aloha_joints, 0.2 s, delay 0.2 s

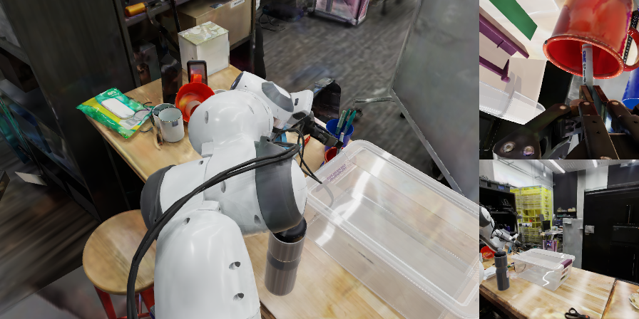R joints 58 51 -27 -74 -43 121 86, 700 357 119, 60 -56 -57, 47 82 -31, 9. Camera 2 -9 807, 47 52 -71, 74 -68 0
[1.018, 0.890, -0.468, -1.300, -0.748, 2.118, 1.509, 0.10]

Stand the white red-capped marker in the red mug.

[1.005, 0.909, -0.466, -1.267, -0.743, 2.131, 1.506, 0.00]
